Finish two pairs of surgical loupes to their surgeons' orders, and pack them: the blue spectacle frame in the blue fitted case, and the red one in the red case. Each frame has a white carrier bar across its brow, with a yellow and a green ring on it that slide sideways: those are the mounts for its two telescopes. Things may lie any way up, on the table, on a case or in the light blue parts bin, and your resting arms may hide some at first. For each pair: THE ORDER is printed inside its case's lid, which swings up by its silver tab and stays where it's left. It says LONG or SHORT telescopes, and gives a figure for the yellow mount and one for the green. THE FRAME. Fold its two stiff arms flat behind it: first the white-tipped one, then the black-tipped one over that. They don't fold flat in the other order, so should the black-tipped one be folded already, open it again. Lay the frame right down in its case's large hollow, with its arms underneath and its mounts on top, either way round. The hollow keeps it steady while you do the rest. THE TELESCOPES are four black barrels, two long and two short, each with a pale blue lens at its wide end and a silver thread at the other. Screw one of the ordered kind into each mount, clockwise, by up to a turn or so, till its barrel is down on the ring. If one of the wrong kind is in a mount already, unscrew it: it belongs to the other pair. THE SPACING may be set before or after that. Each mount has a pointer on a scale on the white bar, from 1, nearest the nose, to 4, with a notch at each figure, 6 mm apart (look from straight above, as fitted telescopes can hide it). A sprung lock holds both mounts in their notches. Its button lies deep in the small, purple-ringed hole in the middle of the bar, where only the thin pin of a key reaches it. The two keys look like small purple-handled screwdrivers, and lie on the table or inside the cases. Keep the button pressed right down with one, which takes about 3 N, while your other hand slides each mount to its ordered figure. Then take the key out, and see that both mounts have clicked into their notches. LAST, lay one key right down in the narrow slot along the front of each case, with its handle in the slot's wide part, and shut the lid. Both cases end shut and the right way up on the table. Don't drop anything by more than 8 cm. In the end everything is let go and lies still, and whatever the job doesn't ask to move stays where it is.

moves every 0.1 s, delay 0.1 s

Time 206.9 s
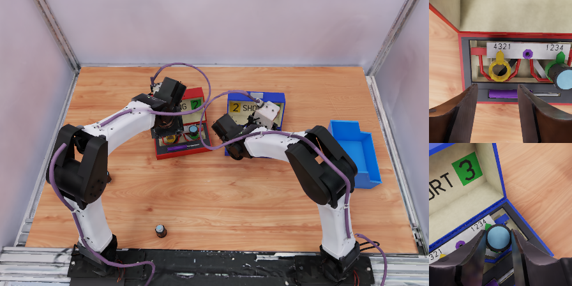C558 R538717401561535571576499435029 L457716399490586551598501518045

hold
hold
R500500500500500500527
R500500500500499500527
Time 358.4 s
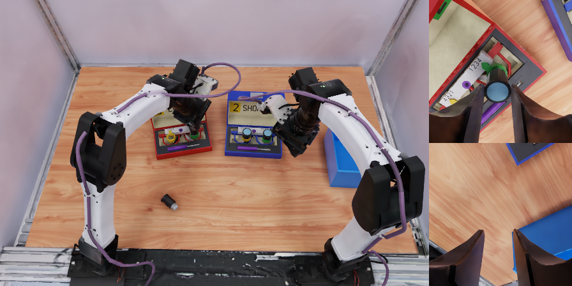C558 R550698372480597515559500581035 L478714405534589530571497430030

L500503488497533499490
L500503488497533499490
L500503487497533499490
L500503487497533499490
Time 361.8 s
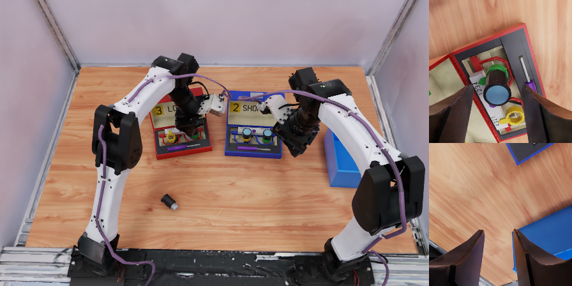C558 R550698372480597515559500581035 L478717404541590488480496402057

L502490499
L502490500
L502490500
L502491499
L502491499
L500483495499500498500
L498475491498500499500
L498468491
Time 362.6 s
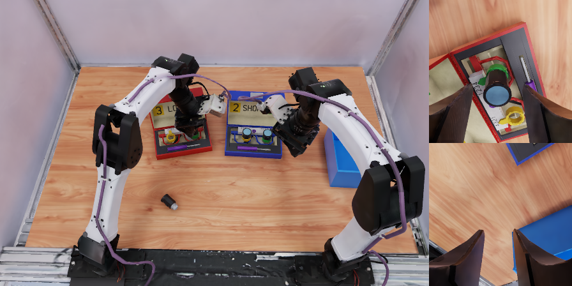C558 R550698372480597515559500581035 L478715404541590489480497402057

L499464491
L495469488496494504500
L492476485494487509500
L487481478491475515500
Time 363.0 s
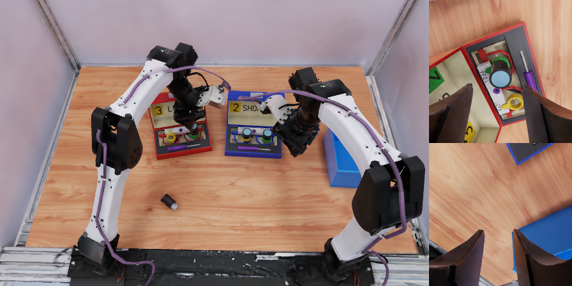C558 R550698372480597515559500581035 L478705404542590491483498401057

L482481476490464520500
L485483482493456520500
L489484491498451519500
L490490498502447517500
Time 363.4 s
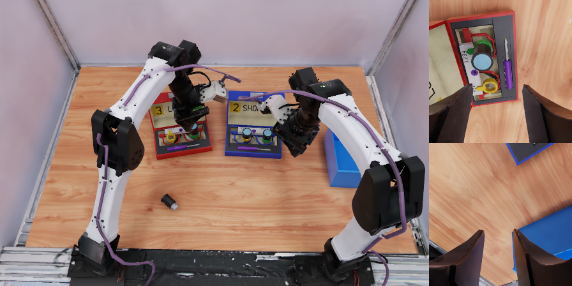C558 R550698372480597515559500581035 L475701399529596495517490402057

L491494503505445516500
L493497504507444514500
L493500503507443513500
L494503503509443511500
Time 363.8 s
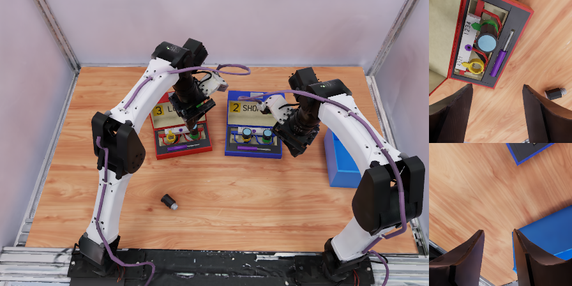C558 R550698372480597515559500581035 L473699398514599509561498421057

L495503504511442510500
L496502505514443508500
L497499508517443506500
L498498511520444504500
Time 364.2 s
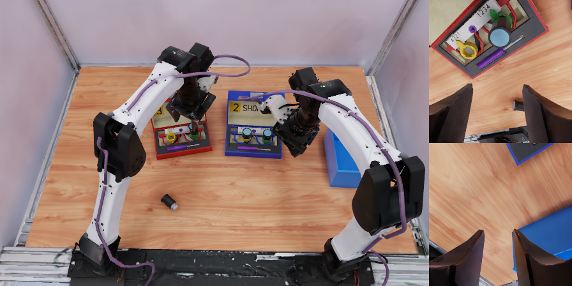C558 R550698372480597515559500581035 L473700397497598521594510466057

L498497514522444503500
L499499518525445501500
L499502520527445500500
L500510523529447498500
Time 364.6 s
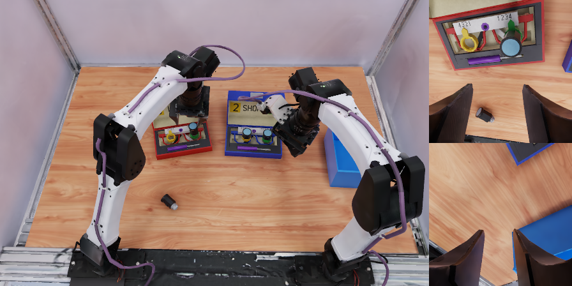C558 R550698372480597515559500581035 L474701399485594531599513510057

L502515528531448497500
L502516528530456497500
L502513528528462497500
L499510518519475499500
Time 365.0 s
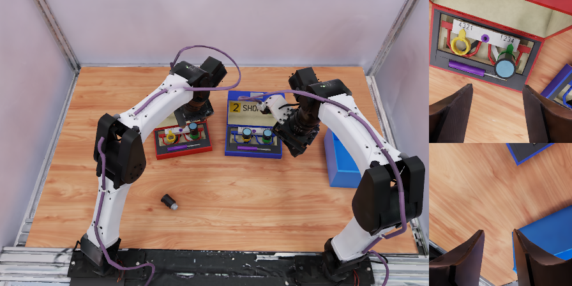C558 R550698372480597515559500581035 L476706404472586543585501553057

L496506508511484501500
L494505504506491503500
L493503502504494505500
L493503502504496505500
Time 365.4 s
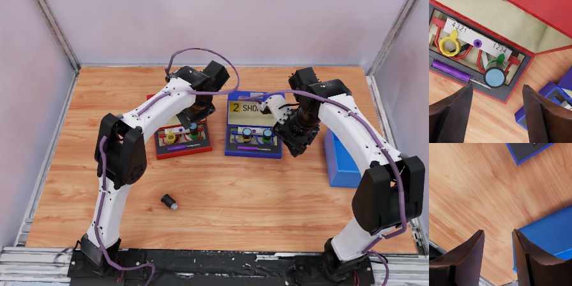C558 R550698372480597515559500581035 L477707405471585544580496560057

L492503502503497506500
L492503502503498506500
L492502502503498506500
L493503502503498506500
